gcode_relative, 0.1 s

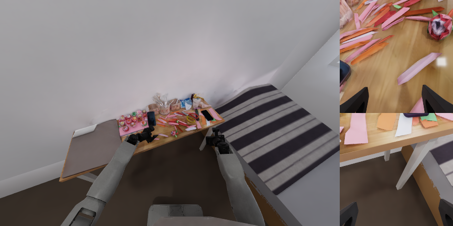R 586 -298 58, 77 -10 -63, 0 -99 16, 89. L 620 182 66, 60 -61 -52, -77 -61 -17, 59. Base. Camera 158 59 797, 69 0 -73, 0 -100 1

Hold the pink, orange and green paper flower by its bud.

T2 G91 G1 X2.5 Y-7.9 Z-0.9 A0.1 B-0.6 C-3.8 S60.3
